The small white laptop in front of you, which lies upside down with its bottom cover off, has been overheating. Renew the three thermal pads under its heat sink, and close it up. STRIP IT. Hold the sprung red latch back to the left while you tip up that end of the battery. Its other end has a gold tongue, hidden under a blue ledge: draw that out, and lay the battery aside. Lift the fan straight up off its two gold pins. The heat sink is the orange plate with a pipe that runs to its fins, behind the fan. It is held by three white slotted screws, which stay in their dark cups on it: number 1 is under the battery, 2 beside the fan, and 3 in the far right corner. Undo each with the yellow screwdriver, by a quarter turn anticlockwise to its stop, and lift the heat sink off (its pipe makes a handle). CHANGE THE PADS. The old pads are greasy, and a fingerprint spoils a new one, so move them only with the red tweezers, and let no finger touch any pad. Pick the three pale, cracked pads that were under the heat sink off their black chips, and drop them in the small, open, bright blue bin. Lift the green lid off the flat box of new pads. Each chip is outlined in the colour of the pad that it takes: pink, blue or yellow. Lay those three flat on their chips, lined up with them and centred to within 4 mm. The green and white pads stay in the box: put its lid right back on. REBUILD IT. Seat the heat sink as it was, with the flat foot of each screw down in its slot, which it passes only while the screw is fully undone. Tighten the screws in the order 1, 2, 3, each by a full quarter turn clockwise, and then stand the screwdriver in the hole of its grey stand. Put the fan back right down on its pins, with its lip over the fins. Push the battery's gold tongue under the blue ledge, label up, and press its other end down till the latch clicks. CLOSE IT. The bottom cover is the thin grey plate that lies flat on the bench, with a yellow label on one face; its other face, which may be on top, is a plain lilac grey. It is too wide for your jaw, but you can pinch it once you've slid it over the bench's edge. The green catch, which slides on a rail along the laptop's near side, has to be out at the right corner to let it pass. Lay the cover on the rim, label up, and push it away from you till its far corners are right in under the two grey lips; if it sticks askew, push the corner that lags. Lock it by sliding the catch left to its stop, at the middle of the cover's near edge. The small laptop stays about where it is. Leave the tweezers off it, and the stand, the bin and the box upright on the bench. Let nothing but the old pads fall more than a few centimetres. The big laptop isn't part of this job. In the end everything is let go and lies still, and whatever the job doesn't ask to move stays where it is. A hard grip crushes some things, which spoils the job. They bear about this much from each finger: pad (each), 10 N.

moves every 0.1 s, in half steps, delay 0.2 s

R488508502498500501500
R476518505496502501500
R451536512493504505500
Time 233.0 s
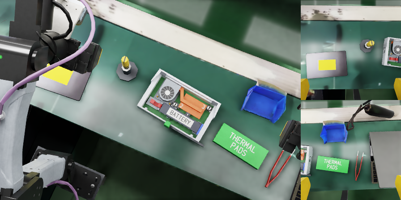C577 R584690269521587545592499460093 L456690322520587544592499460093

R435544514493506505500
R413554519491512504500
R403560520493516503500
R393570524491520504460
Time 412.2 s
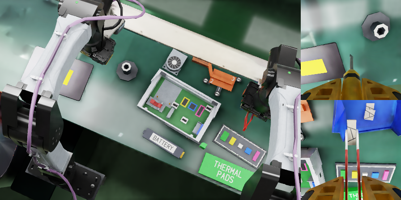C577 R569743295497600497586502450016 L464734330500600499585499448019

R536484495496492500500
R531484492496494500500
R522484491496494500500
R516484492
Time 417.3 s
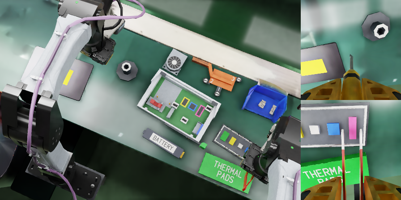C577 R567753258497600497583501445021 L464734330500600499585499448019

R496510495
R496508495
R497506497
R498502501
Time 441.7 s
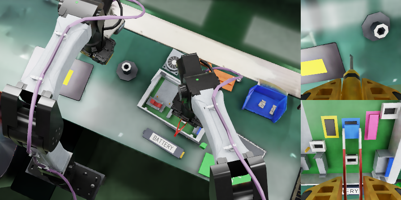C577 R523755293495600494586501448019 L464734330500600499585499448019

R501506502
R500506500
R500506500
R502506499
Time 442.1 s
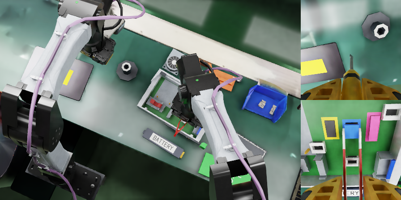C577 R523755293495600494586501448019 L464734330500600499585499448019

R502504499
hold
hold
hold
R500500500499500498504
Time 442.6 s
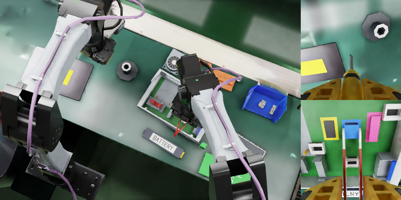C577 R523756293495600494586501448019 L464734330500600499585499448019

hold
hold
hold
hold
hold
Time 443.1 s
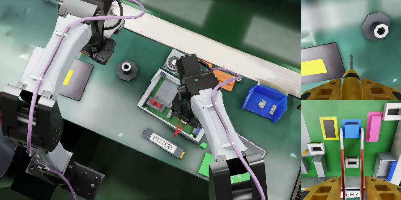C577 R523756293495600493586500448023 L464734330500600499585499448019

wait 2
R500492500
R500486500
R500480500
R500474500
R501458502
R501444502
R507422495
R513406484
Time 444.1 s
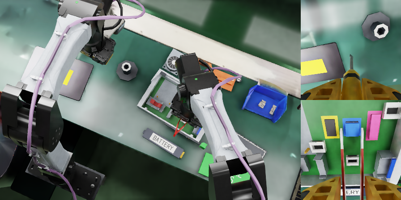C577 R523754293495600493585500448023 L464734330500600499585499448019

R542414458
R565424436501502502500
R586440417
R599462406499502503500
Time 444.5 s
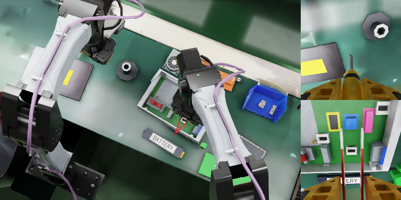C577 R525745291495600493585500448023 L464734330500600499585499448019

R589476410
R580482418496496501500
R567482429499492503500
R561484436501492502500
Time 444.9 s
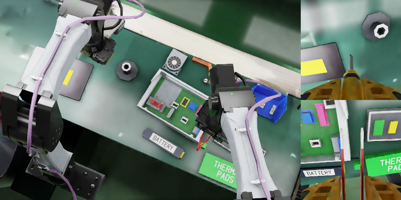C577 R540742279494600492582500443023 L464734330500600499585499448019

R550492442501492502500
R540500448500492500500
R528514461500492500500
R522522472502492499500
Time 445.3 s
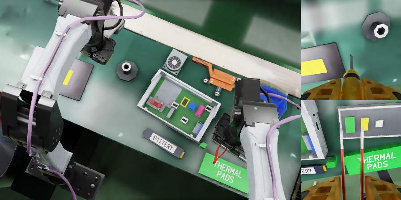C577 R549743271493599491582500443023 L464734330500600499585499448019

R516528487506494500500
R515530499510494498500
R511530506512496498500
R510532509512496498500
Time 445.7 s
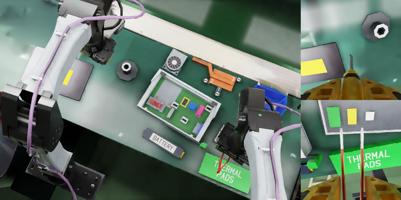C577 R550748267492599487583499444023 L464734330500600499585499448019

R510526509512496498500
R510522509509498496500
R509514507507498497500
R510508505506498498500
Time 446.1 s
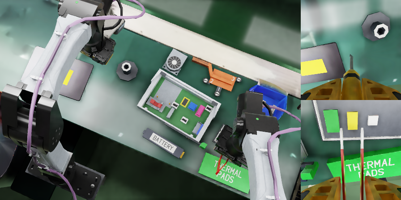C577 R550753267492599489583500444023 L464734330500600499585499448019

R509506501
R508504499
R508504499
R509504496
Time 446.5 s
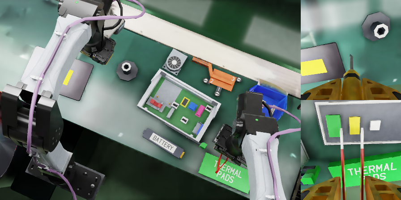C577 R550753268493599491583501444023 L464734330500600499585499448019

R508502499
R508502499
R504498500
hold
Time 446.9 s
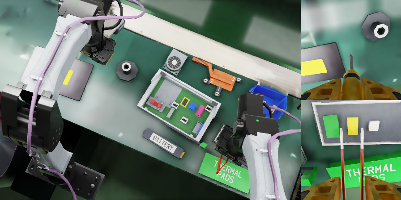C577 R551754268493599491583501445023 L464734330500600499585499448019

hold
hold
R503504501
R503508501
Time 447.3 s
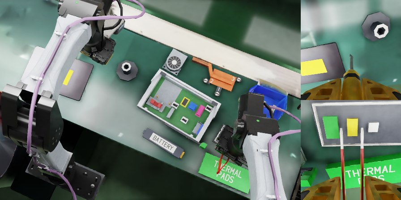C577 R551754268493599491584501445023 L464734330500600499585499448019

R503514501
R503516501
R501514502
R501510502
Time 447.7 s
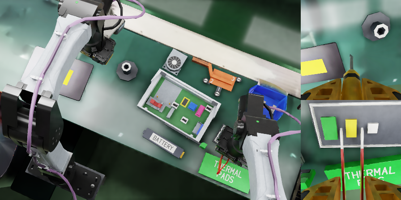C577 R551755267493599492584501445023 L464734330500600499585499448019

R501506504
R501506502
R500506500
R500506500
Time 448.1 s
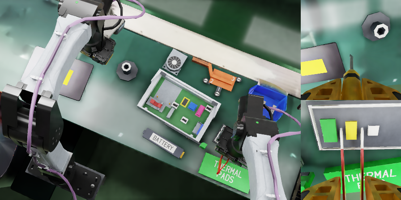C577 R552756268494600493584501445023 L464734330500600499585499448019

R500506500
R499504498
hold
hold
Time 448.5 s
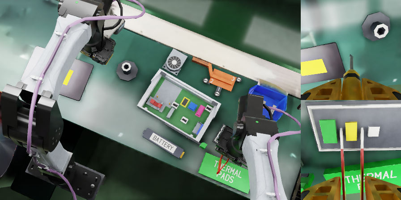C577 R552757268493599492584501445023 L464734330500600499585499448019

hold
R500500500500500500495
R500500500500500500495
R500500500500500500495
hold
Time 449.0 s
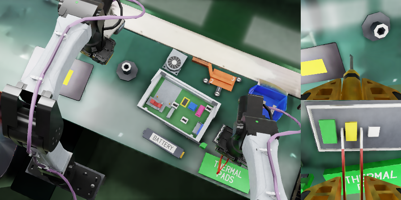C577 R552757268493599492584501445019 L464734330500600499585499448019

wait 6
R500492500
R500484500
R500468500
R500454500
R500442500
R501436502
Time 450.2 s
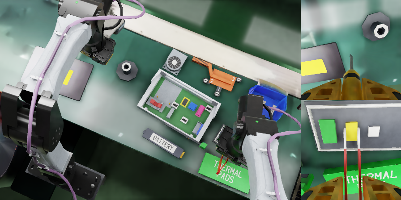C577 R551756267493599491584501445018 L464734330500600499585499448019

R500446500
R499456498
R499464496
R500466500
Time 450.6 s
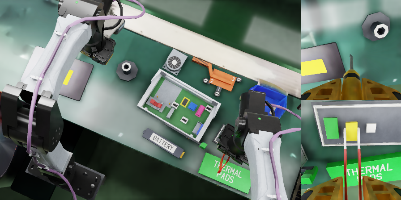C577 R552752268493599490584500445018 L464734330500600499585499448019

R501468502
R500468504
R500472504
R500482500
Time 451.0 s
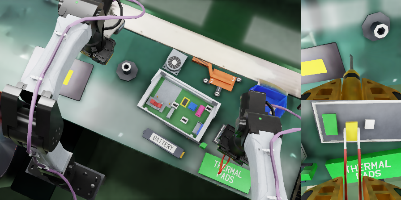C577 R552750268493599491584500445018 L464734330500600499585499448019

R499494498
hold
hold
hold
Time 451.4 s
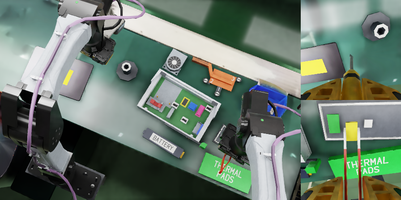C577 R552748268493599492584501445018 L464734330500600499585499448019

hold
R499486503
R499472503
R482456515
R465448526
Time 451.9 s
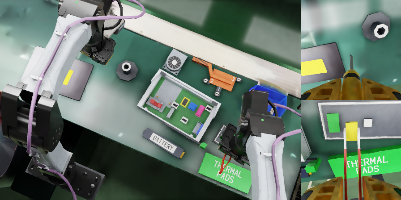C577 R552746268493599492584501445018 L464734330500600499585499448019

R436464546498498501500
R411486558
R402512563490502502500
R402522563488506502500
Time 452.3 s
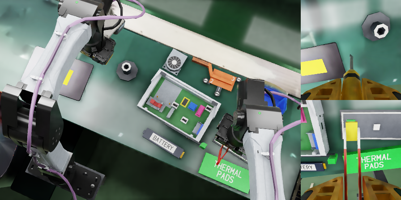C577 R544737276495600497586503449018 L464734330500600499585499448019

R412518560490508502500
R417514558493508503500
R425516550493508503500
R430520542491506504500
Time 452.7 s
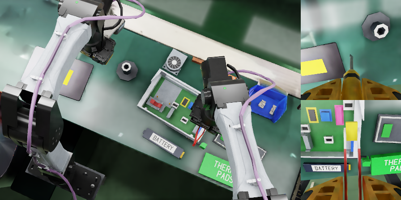C577 R531738288495600495587502450018 L464734330500600499585499448019

R439528532488506502500
R447536525488504502500
R460546513488504502500
R468554506490504502500
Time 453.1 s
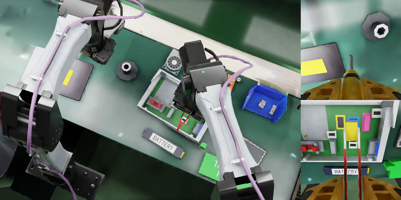C577 R522738296496600496587502450018 L464734330500600499585499448019

R475560503493504503500
R478566504495504504500
R480574503495502504500
R483582500493502505500
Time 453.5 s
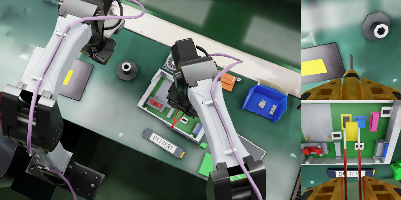C577 R520742297496600494586500449018 L464734330500600499585499448019

R484576502495502504500
R484568502495502504500
R482554503495502504500
R483546500495502504500
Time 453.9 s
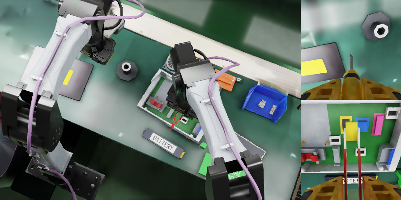C577 R520748296496600493586500449018 L464734330500600499585499448019

R484542498495502504500
R483540496495502504500
R485542495493502505500
R484540493493502505500
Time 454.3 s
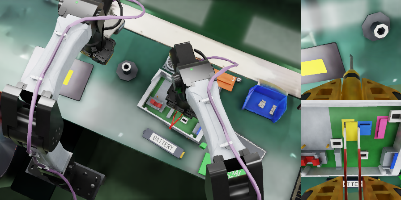C577 R520748297496600494586500449018 L464734330500600499585499448019

R487534494493502503500
R488522496
R492508501
hold
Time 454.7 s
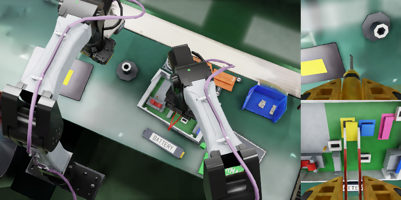C577 R519753297496599491586499449018 L464734330500600499585499448019

hold
hold
hold
R501504497
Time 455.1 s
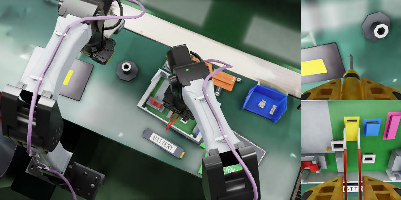C577 R518753297495599491586500448018 L464734330500600499585499448019

R501510497
R501516497
R500518500
R501514502
R501508502
R501504502
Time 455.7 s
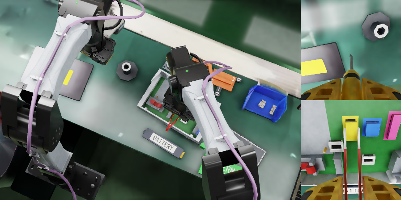C577 R518755296495599491585500448018 L464734330500600499585499448019

hold
hold
R500502500500500500504
hold
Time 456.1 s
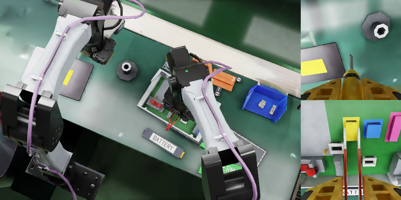C577 R518756297495599491585500448018 L464734330500600499585499448019

hold
hold
hold
hold
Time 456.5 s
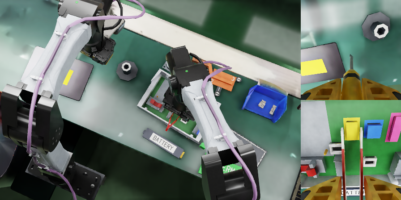C577 R518756297495599491585500448021 L464734330500600499585499448019

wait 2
R500494500
R500488500
R500484500
R500478500
R500464500
R500450500
R504422499
R509402496504500499500
R537410479509498496500
R565422464514498492500
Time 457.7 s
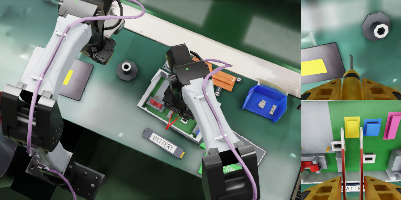C577 R518751297495599491585500448021 L464734330500600499585499448019

R602440443521496488500
R631458439528496483500
R648474445535494480500
R649482459543490477500
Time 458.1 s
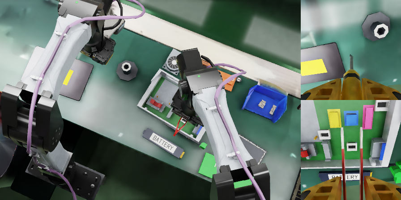C577 R528746288496600493585500447021 L464734330500600499585499448019

R649482470546488476500
R650482472547486473500
R645482476547484471500
R641482478544482470500
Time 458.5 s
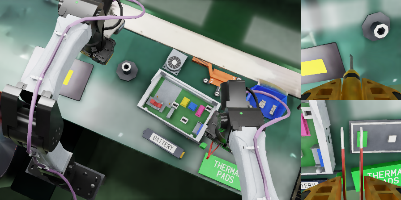C577 R550748275502600506583502445021 L464734330500600499585499448019

R630480482542482469500
R623480487538482470500
R612478489536480471500
R604476492535480474500
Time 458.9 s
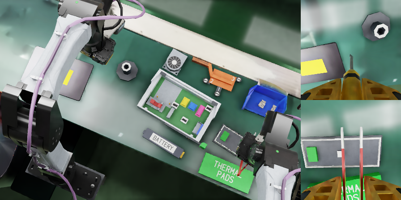C577 R570750266511597520583502445021 L464734330500600499585499448019

R589480498534480476500
R581482503532480477500
R560496511528480478500
R548506518526482479500
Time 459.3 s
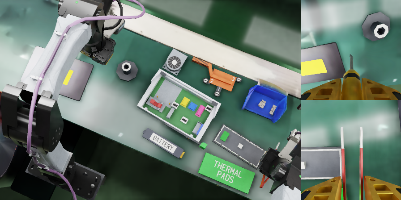C577 R584753260515595528584502446021 L464734330500600499585499448019

R533518524521484481500
R527524526517488483500
R526524529516492485500
R528518528516494485500
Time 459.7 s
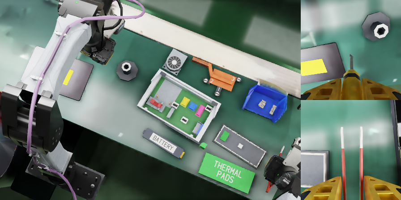C577 R587758259516593533586503450021 L464734330500600499585499448019

R528506528518494485500
R530500527516496485500
R528496523516496485500
R526496522514496486500
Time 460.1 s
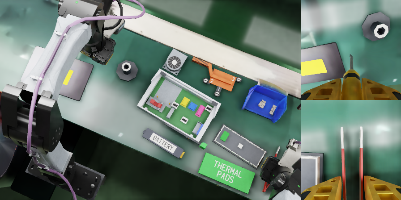C577 R587765260516593534587503451021 L464734330500600499585499448019

R522496519512496487500
R519500516509496490500
R518496514507496491500
R515494511507496491500
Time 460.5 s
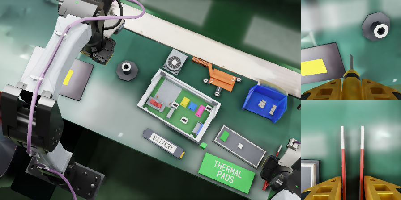C577 R588766261518591537587502451021 L464734330500600499585499448019

R512494508506498493500
R512496508506498493500
R511496506504498494500
R511494506504498494500
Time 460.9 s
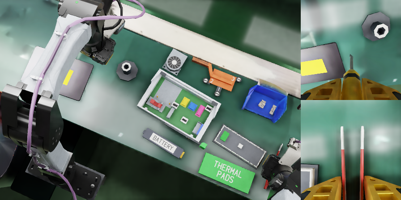C577 R589766262519591538587502452021 L464734330500600499585499448019

R508494505504498494500
R508496503502498495500
R506496504
R505496502
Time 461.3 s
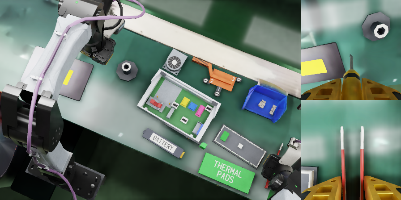C577 R590766262520590539588501452021 L464734330500600499585499448019

R503496503
R503496501
R503496501
R503496501
R503496501
R503496501
R503496501
R503496501
R503496501
R503496501502500499515
R503496501502500499515
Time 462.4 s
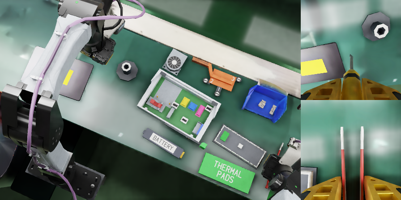C577 R590766262521590539588500453021 L464734330500600499585499448019

R503496501502500499508
R501496502
R501496502
R501496502
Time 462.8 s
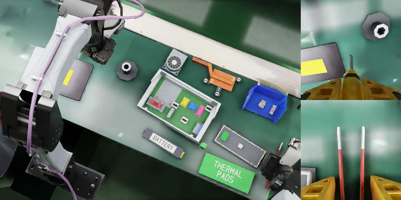C577 R590766262521590539588500453036 L464734330500600499585499448019

R501488502
R501478502
R501468502
R498462501
R491450499495492504500
R487436499493486503500
R463444493485462499500
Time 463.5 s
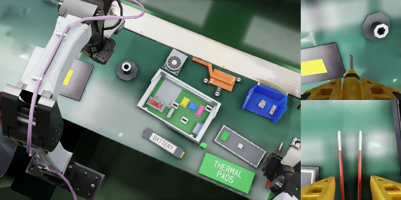C577 R590762262523588541588499453036 L464734330500600499585499448019

R439460487476438499500
R417482479468418500500
R404492479461406500500
R403492477463400497540
